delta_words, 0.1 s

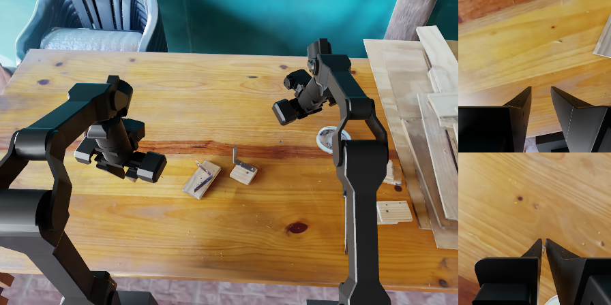R 196 720 668, -15 94 30, 89 0 45, 4. L -228 659 421, 0 100 0, 95 0 -30, 25. Camera 739, 0 80 60, 100 0 0

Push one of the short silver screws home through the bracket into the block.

R up 4 tipaway 0 close 3 L right 0 tipaway 0 open 1
